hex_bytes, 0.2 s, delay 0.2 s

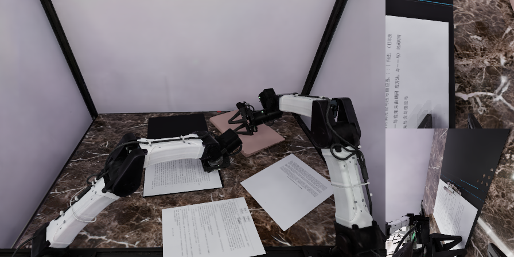R 162 540 657, -92 39 -2, 37 89 25, 78. L 82 636 533, 13 85 51, 97 -22 12, 36. Camera 657, -2 64 77, 100 2 0

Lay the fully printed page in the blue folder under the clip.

8008008008008008002F789673D76386576372791E
